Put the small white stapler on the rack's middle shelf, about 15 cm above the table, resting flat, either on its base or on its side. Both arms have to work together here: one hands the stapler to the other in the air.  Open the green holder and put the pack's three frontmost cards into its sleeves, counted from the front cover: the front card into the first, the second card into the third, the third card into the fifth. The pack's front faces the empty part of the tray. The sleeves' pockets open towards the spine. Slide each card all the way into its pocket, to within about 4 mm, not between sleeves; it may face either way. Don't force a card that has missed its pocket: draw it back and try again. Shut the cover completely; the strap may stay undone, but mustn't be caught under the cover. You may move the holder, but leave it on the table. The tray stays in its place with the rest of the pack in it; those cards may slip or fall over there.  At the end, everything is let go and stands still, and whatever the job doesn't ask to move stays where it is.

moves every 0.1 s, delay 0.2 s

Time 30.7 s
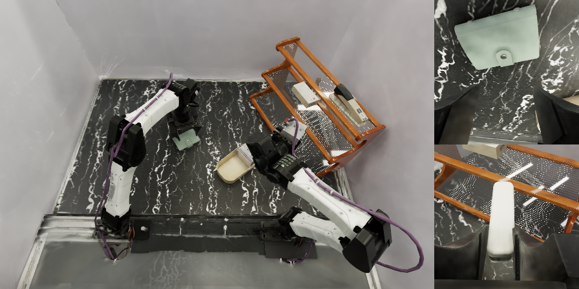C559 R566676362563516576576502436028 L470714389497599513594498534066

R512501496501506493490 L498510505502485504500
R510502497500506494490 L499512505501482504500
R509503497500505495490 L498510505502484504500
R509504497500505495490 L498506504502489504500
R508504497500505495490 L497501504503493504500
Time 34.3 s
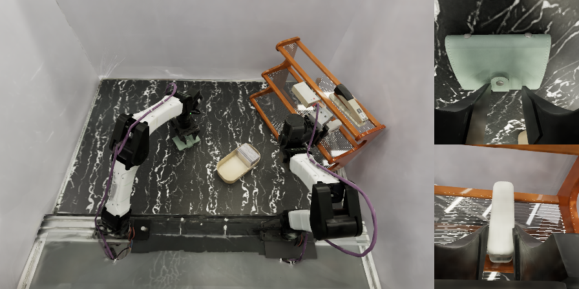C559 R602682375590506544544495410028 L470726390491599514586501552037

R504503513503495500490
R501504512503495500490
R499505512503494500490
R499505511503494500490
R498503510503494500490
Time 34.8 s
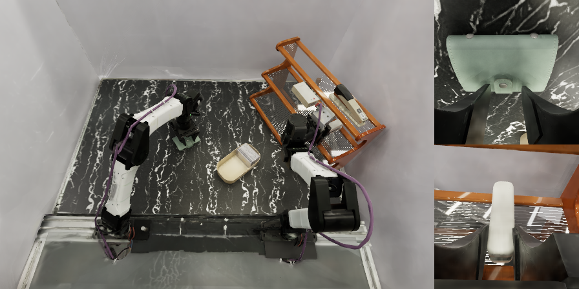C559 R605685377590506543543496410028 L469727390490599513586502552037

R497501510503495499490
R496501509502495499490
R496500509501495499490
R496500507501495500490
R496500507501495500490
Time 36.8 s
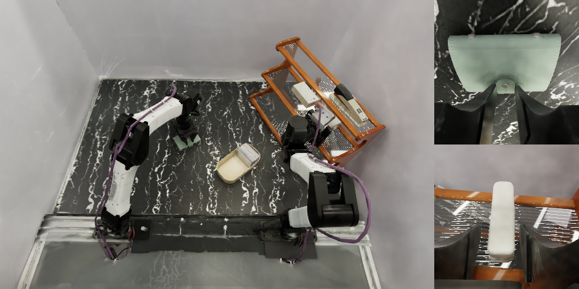C559 R605686379588505547548498412049 L470727390491599513586501551022

L497500501
L497500501
L497500501
L497500501
L497500501
L497500501
L497500501
L497500501
L498500501
L498500501
L498500501
R487498492 L496500498500507500490
R474496485 L494500495500515500490
R474496483 L494500494500516500490
R471492478 L492500491500520501490
R472493473500505500500 L491500488499522502490
R476497474499505500500 L492500488499520502490
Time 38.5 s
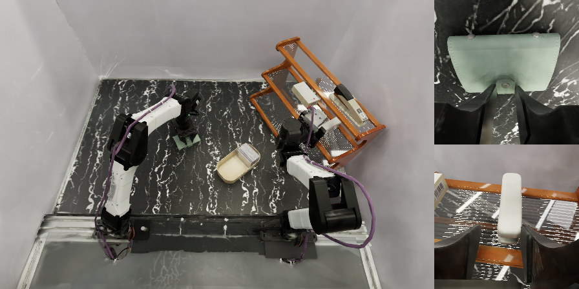C559 R597684378586504551551499414049 L469727390494599515591499542022

R472499473497501501500 L491500487498521502490
R473500471496498502500 L491500485498523502490
R475500473496496502500 L491500485497521502490
R469498476496491502500 L490500484497523502490
R468499478495489502500 L490500483497525502490
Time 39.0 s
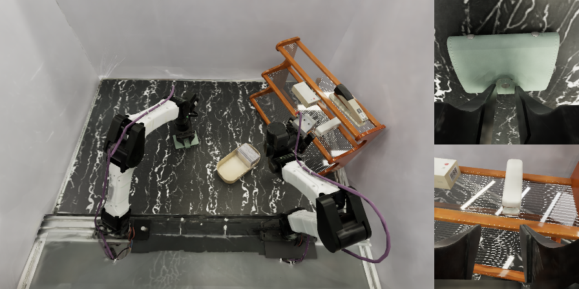C559 R582684370582507557558499418049 L467727388498598518598498518022

R473499482495490501500 L490500483497522502490
R473501486492490497500 L490500482497524502490
R473503489489489492500 L489500481496525502490
R467505494486486489500 L488500479496529502490
R463506498485484487500 L488500478496530502490
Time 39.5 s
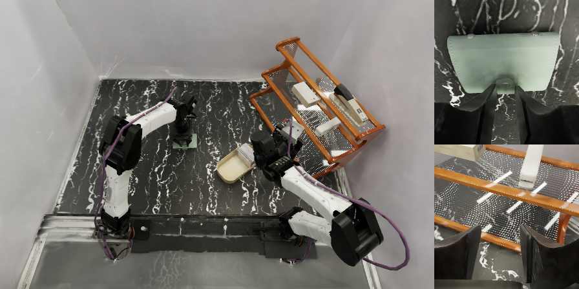C559 R571685366571513569570494429049 L466727386502598519600498496022

R465506499486484486500 L488500477496531502490
R464506500486483485500 L488499477496532502490
R463505499487482484500 L488499477496532502490
R461505499487481484500 L488499476496532502490
R460504498489480484500 L489499476496532502490
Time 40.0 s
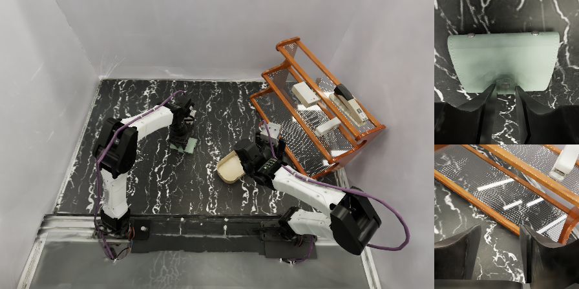C559 R556690366556517581581471450049 L463727383508598518593500463022

R460504497490480484500 L489499476496532502490
R460504495491480484500 L489499475495532502490
R461506494491480484500 L489499473495533502490
R461508491492480483500 L488499471494533502490
R462508490492480483500 L488499470494533502490
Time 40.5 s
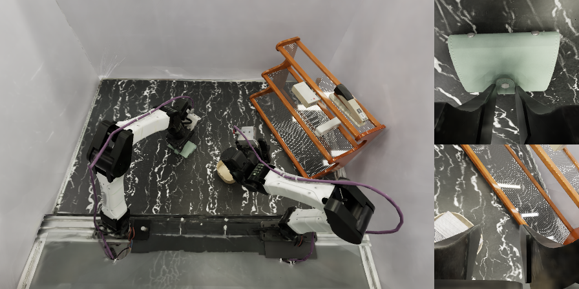C559 R541694365536521591584450478049 L460727380513598518575502434022

R462508488493480482500 L489499469493533502490
R463508487494480482500 L489499469493533502490
R463508485495480482500 L489499468493533502490
R463507484496480483500 L489499467492532502490
R464508483497480482500 L489499466492532502490
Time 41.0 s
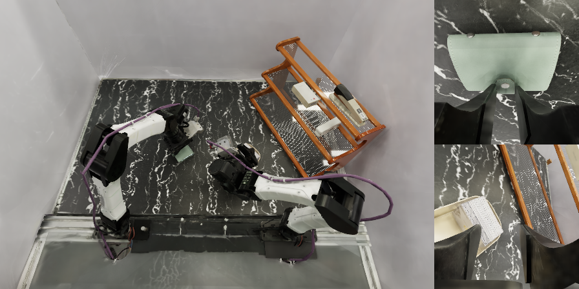C559 R526698361516525595573432505049 L457727377517598514548505412022

R465508482497479482500 L489499465491532502490
R466508480498479482500 L488499464491532502490
R466508479499479483500 L488499464491532503490
R466508477500479483500 L489499463491531502490
R466509475501479483500 L489499463491531502490
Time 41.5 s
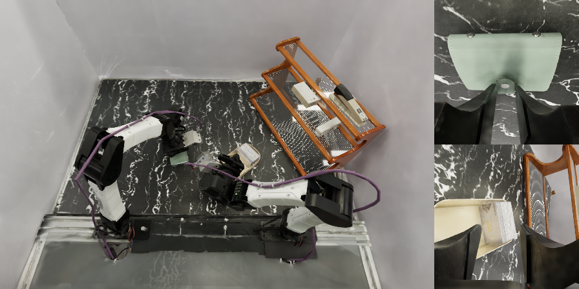C559 R512702355495529596553420527049 L454727374517598509514507401022

R465508473501479483500 L490498463491531501490
R464508472501479483500 L490498464491531501490
R473505480500485488500 L493498468491523500490
R470503481500487490500 L494498469491521500490
R465500479499487491500 L494497469491520500490
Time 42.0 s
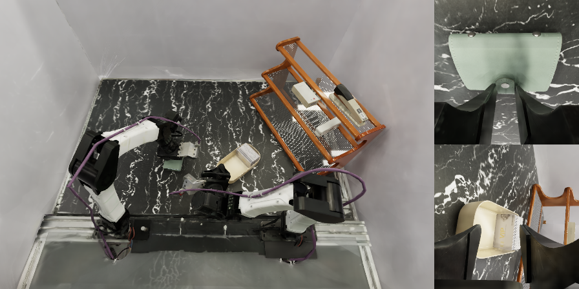C559 R499708345477534591524411539049 L451727369516599503479506402022

R462499478499487492500 L494497469491520500490
R460502476498486490500 L495497471491514500490
R462504477498486488500 L497497473491509499490
R465505479498487488500 L498497475491505499490
R461506484498485487500 L499497476491503499490
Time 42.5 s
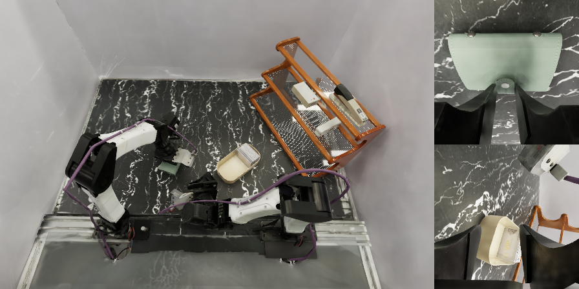C559 R485711337465540585506411545049 L449727367515599500461506408022

R459507489498484486500 L499497476491502499490
R463505493498486488500 L499497476491501499490
R461506500498485487500 L500497477492500499490
R460506506498484487500 L500497481493500499490
R463505509498486488500 L502497488495500499490
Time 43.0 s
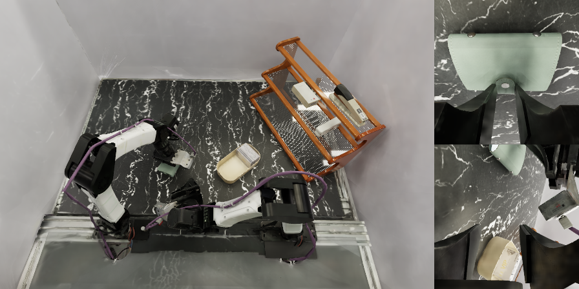C559 R471716334457549576485413547049 L448727363514599495459501409022

R463505515498486489500 L503498495
R462504517498486489500 L504498501
R467502514498488492500 L504498503
R470502516499492494500 L503498503
R476501514500495496500 L503498503
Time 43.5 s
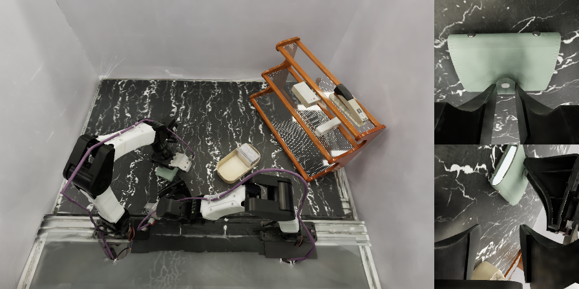C559 R460720340454557568468418547049 L447727360514599491459497409022

R476500515500497498500 L503498503
R482498512 L503498504
R486497511 L503498504
R487495510 L503498504
R487495510 L502498504
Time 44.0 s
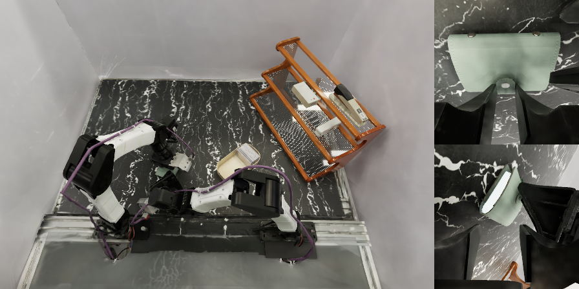C559 R453722345453559565463420547049 L448727360514598490460497408022

R487495510 L502499505
R489495509 L501499506
R489495509 L501499506
R487495511 L501499505
R488495511 L501500504
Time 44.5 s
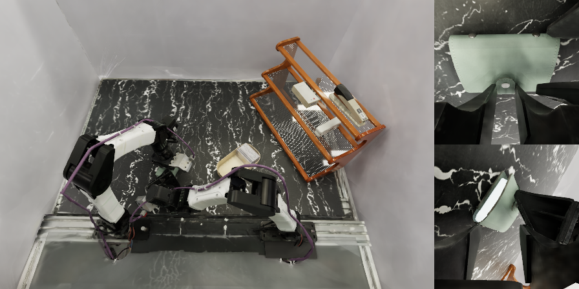C559 R451723347454560565462420546049 L448727360514598490459497409022

R489494509 L502500503
R490493507500500503500 L503500501
R491493506500500503500 L503500500
R491493506500500504500 L503500500
R491493506500501504500 L502500500
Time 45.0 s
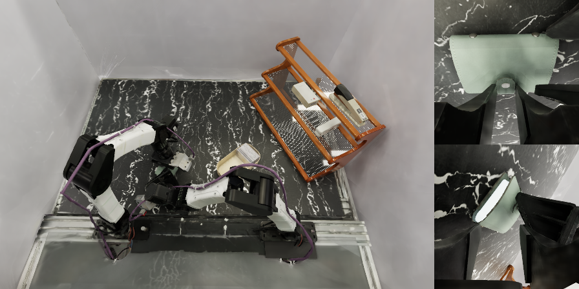C559 R451723348454560565461420546049 L447727361513599492459498409022

R491493506500501504500 L502500499
R492493505500501504500 L502500499
R493494504500501504500 L503501498
R494494503500500504500 L503501498
R494494503500500505500 L503501498
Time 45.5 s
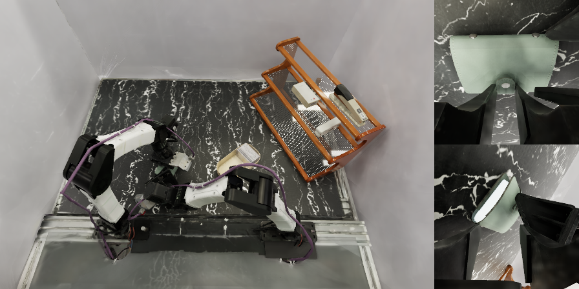C559 R450723349455561565460421546049 L447727361513599492460498409022

R494494503500500505500 L503501497
R494493504501501505500 L503501497
R494493504501501505500 L503501498
R494493504501501505500 L502501498
R494494503500501505500 L502501498
R494494503500500505500 L502501498
R494494503500500505500 L502501498
R497491502500500505460 L502500498
R500489501501500505460 L502500498
R497488502501500506460 L502501498
R499490499501500503488 L493501504502500504490
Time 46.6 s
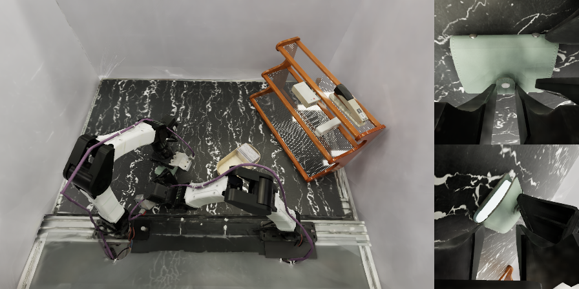C559 R450723349454561564461421547011 L450727360518598490460498408022

R496495498 L486501507504500507490
R492498500 L485501508504500508490
R489500501 L486501507504501508490
R490505502 L487501506504501507490
R496506500 L489500505503501506490
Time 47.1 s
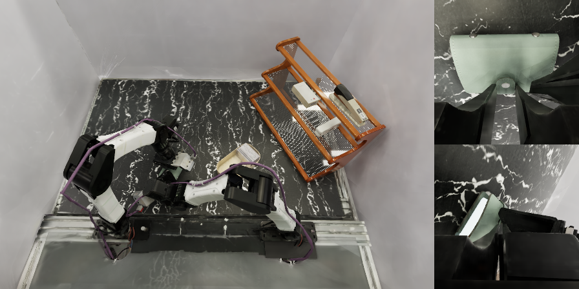C559 R446722351452559565464419547000 L451727359520597488460497408022

R498506499 L492500504502501504490
R499504498 L494500502501501503490
R498502498 L497500501
R498503498
R498504498
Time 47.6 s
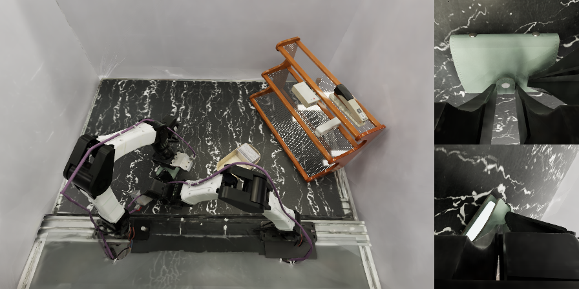C559 R445725352453560565463420547000 L448727361514599491460498409022

R498503498
R498501498
R500501497 L502500500
R501501496 L503500499
R501501496 L503500499
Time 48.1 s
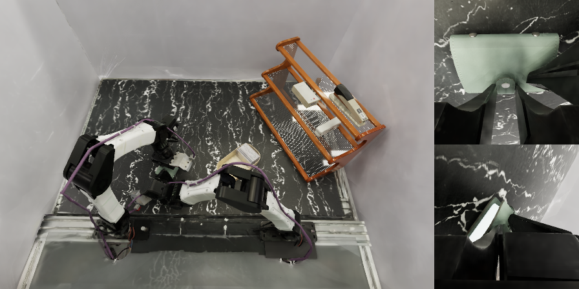C559 R444726353452559565464419547000 L448727361514599492459498409022

R502501496 L503500499
R502501496 L503500499
R502501496 L503500499
R502501497 L503500499
R503501499 L502500499
R503501498
R503501499
R503501498
R502501499
R502502498
R502502499 L499500501
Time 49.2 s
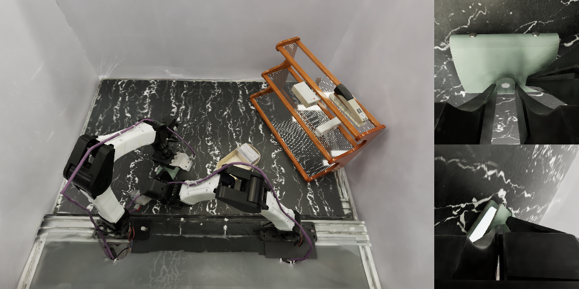C559 R444726353452559565463419546000 L449727361516598491459498409022

R502501500
R502501500 L498500501
L498500501
L498500501
hold
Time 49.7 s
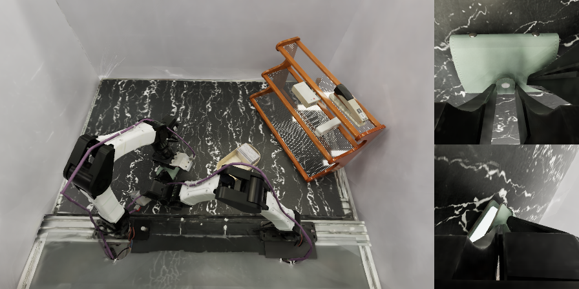C559 R444726353452559565464419546000 L449727361516598491459498409022

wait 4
R501503500 L499498501
R501505500 L500496501
R501505500 L500494500
R501505500 L500492500
R501505499 L500490500
R501505499 L500488500
R502506499 L500489499
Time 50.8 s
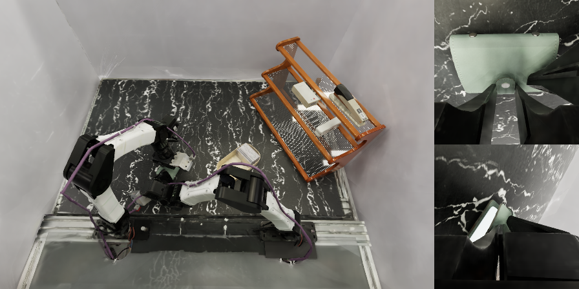C559 R444726353452557566465418546000 L449726361515598491459498409022

R502507498 L500490499
R502508497498499498500 L500491498
R502508498498499498500 L500491498
R502508498 L501491498
R503508498 L500492498
R503508498 L501492498
R503508498499499497500 L501493498
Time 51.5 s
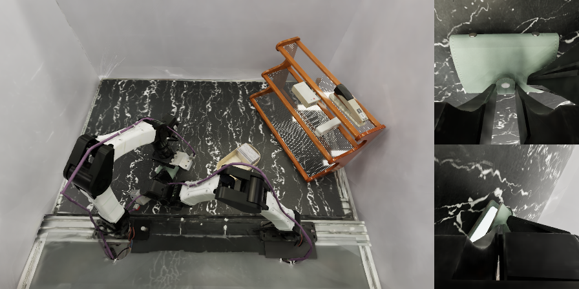C559 R444725353452556567466417545000 L448725361514599491459498409022

R504509498499499497500 L501494498
R503507499499499497500 L501496498
R503507499499499497500 L502497499
R503507499499499497500 L502498499
R502507499499499497500 L501498499
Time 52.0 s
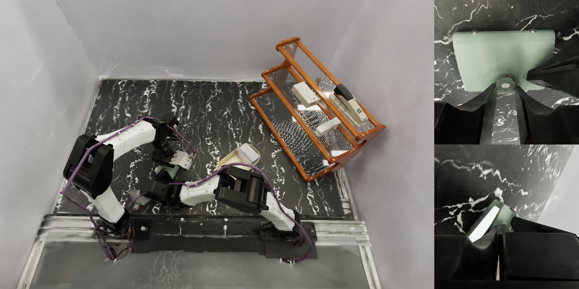C559 R444725353452556567466417545000 L448724361514599491460497409022

R502508499498499497500 L501498499
R502508499498499497500 L501499499
R501508498498498498500
R501508498498498498500
R501508498498498498500
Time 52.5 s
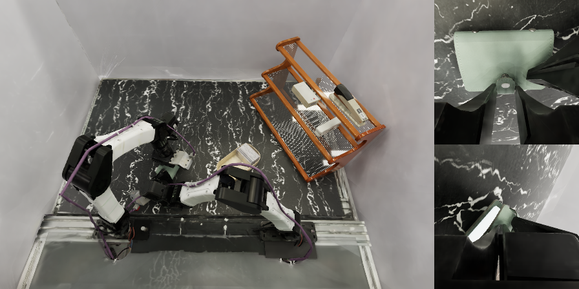C559 R444725353452556568466417544000 L448723361514599492460498408022

R501509498498498497500
R501509497498498497500
R501509498498498497500
R501509498498498497500
R501509498498498497500
R501509498498498497500
R501509498498498497500
R501509498498498497500 L496501501498500495508
R501509498498498497500 L491501503496500490500
R501509498498498497500 L487501505494500484500
R501509498498498497500 L483502506493500481500
R502509498498498497500 L482505507493502482500
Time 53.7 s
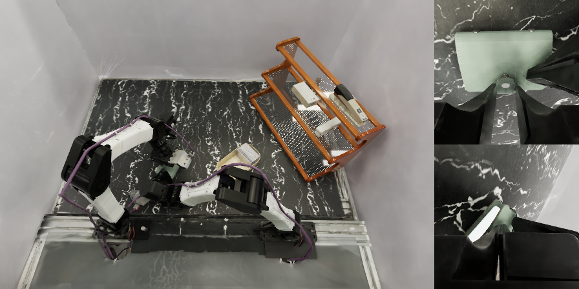C559 R444725353452556568466417545000 L447723361523597488461498408022

R502508499498499497500 L483508508494504483500
R502508499498499497500 L487510507496505489500
R502507499 L488514508497505491500
R503507500 L488515509497505493500
R503506500 L488516509497504493500
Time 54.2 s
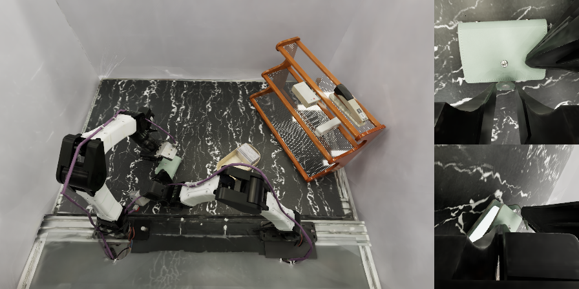C559 R443725352451557566466418545000 L443722362543588481463499407022

R503505501 L489515509498503495500
R503503501 L490515509499503497500
R503502502 L489516510500503499500
R503502502 L488518510499503499500
R502501501 L487519510499502499500
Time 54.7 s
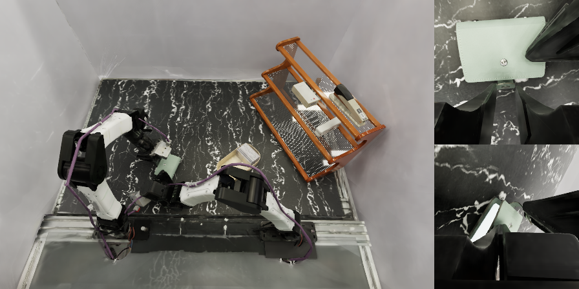C559 R443726352451558565465418546000 L441723363550583478461499408022

R502500501 L488518509
R502499502 L489515508
R502499502 L491514508501502502500
R502499501 L491514507501502502500
L491514507501502502500
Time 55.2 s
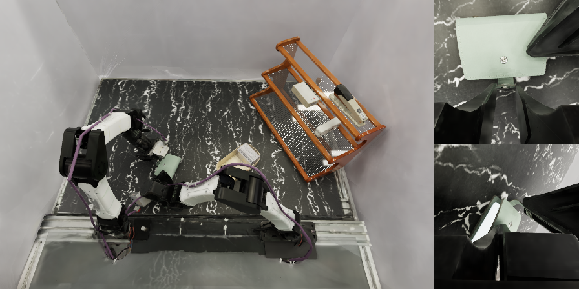C559 R443727352451558565464419546000 L440725363553582476461499408022

L491514507
L492513507
L493511507501501503500
L494509505501501503500
L495508504501501503500
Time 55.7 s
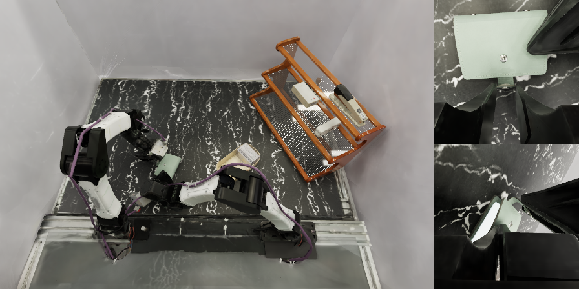C559 R443727352451558565464419546000 L440726363554580475460498408022

L495508504502501503500
L496508504502501503500
L496508504502501503500
L496507504502500503500
L496507504502500503500
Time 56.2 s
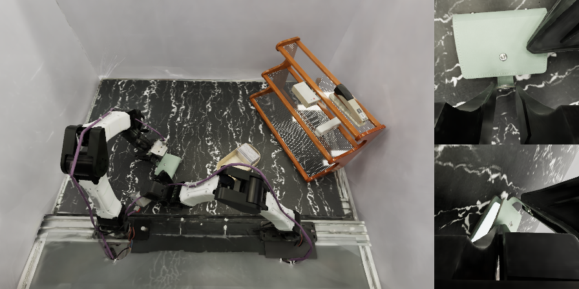C559 R443727352451558565464419546000 L439726364553581474460498408022

L497507504502500503500
L497507504502500503500
L497507504
L497506504
L498506503
L498506503
L499506503
L499505503
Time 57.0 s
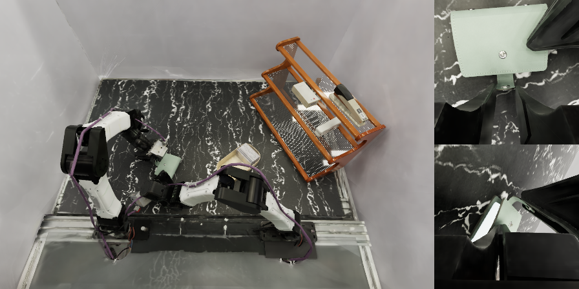C559 R443727352451558565464419546000 L439726364552582475459498409022

L500505503
L500505502
L501504502
L501504502
L501504502
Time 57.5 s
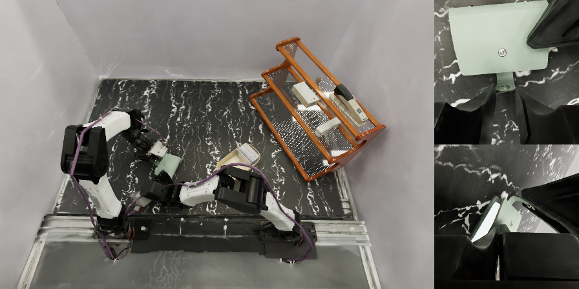C559 R443727352451558565464419546000 L438727364551582475459497409022

L502504502
L502504502
L502504502
L502504502
L502504502
R504490496500500500540 L498499503500499499525
R507480490500500500540 L495495505500499499525
R518472484500503501534 L495490504497496498519
R530475476497505499500 L499482499493494497500
R526474477498505501500 L504480495491494496500
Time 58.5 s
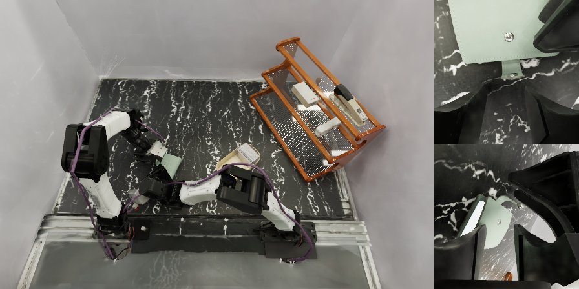C559 R446723352453558567464419546038 L434729369547586479460500408046

R526467479499509505500 L507482488486490496500
R526459483500512509500 L509484483481486497500
R523454487502513513500 L509484482479484497500
R520441491504518519500 L511482483477481497500
R515428494506523525500 L511481483475478497500
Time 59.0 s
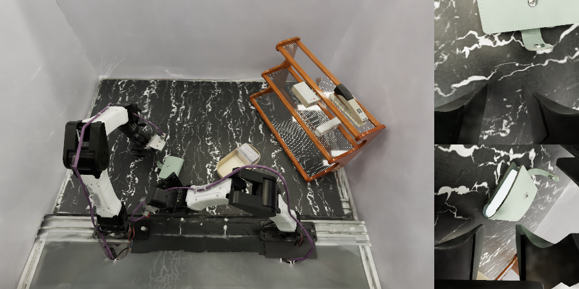C559 R462726343469569565457429555039 L433728373547585479467495406046

R514425498506527528500 L512480483473476496500
R515427501506529528500 L514479483471474496500
R511431505506530529500 L515478482471473495500
R510435508507530529500 L517476482470473495500
R509443513505530529500 L518475482471473495500
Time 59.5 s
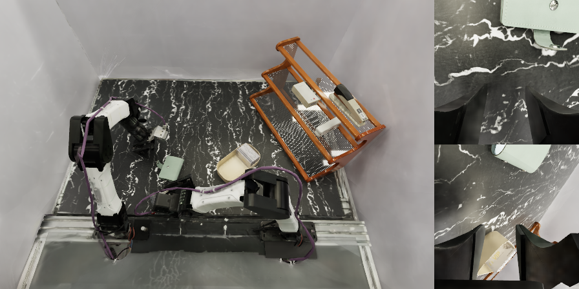C559 R476717341487567573477427564039 L432728375549583474489477403046

R509450517504529529500 L518474483471472495500
R506458524502529529500 L519474483471472495500
R504465528502529529500 L518473484470472494500
R500470528501528529500 L519472486470472494500
R498476527501527528500 L519472486470472494500
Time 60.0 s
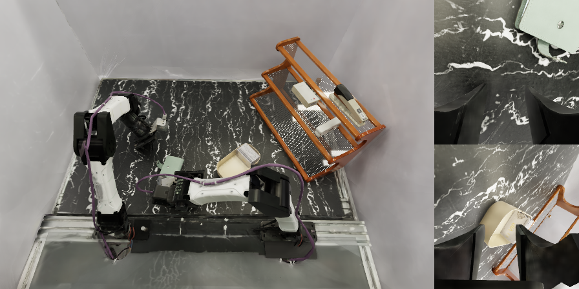C559 R488711344507568573507427567039 L432727376553579471515457411046

R496481524500526527500 L519471486470472495500
R496486524500525526500 L520470487471472495500
R495489523501525525500 L520469489471472495500
R495489523502525524500 L520469489471471495500
R494488523503526524500 L519469490471471494500
